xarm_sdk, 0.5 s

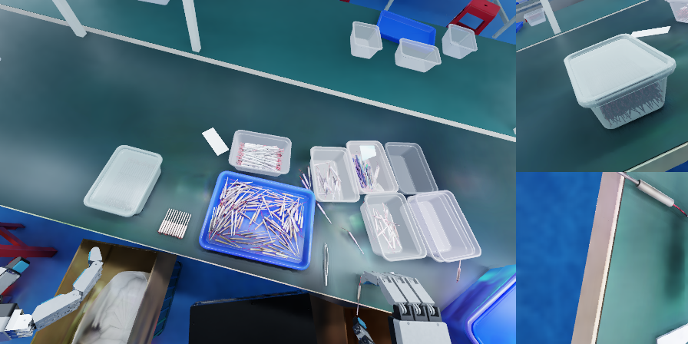R 221 -272 27, 16 3 -99, -75 65 -10, 75, tips -100 -53 143, -122 -144 145, -94 -160 142, -67 -177 139. L 391 472 107, 94 -1 -35, -1 -100 1, 106, tips -104 46 145, -136 172 142, -106 187 141, -75 199 139. Camera 348 62 631, 41 -12 -90, -9 -99 10
right.set_servo_cartesian([221.3, -272.5, 26.6, -174.1, 7.2, -130.2])
right.set_gripper_position(446)
right.move_thumb(-100.2, -53.1, 143.1)
right.move_index(-122.2, -144.4, 144.8)
right.move_middle(-94.1, -160.2, 141.8)
right.move_ring(-66.8, -176.7, 139.0)
left.set_servo_cartesian([391.1, 472.4, 106.5, 178.5, -69.3, 0.7])
left.set_gripper_position(623)
left.move_thumb(-103.8, 45.5, 144.6)
left.move_index(-135.6, 172.4, 141.7)
left.move_middle(-105.6, 186.8, 141.0)
left.move_ring(-74.6, 198.9, 138.9)

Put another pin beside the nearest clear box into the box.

right.set_servo_cartesian([221.7, -272.0, 22.1, -174.1, 7.2, -130.2])
right.set_gripper_position(470)
right.move_thumb(-100.2, -53.4, 143.0)
left.set_servo_cartesian([391.1, 472.3, 106.3, 178.4, -69.3, 0.8])
left.set_gripper_position(638)
left.move_thumb(-103.5, 46.0, 144.5)
left.move_index(-135.3, 171.9, 141.8)
left.move_middle(-105.1, 186.0, 141.1)
left.move_ring(-74.5, 198.8, 138.9)
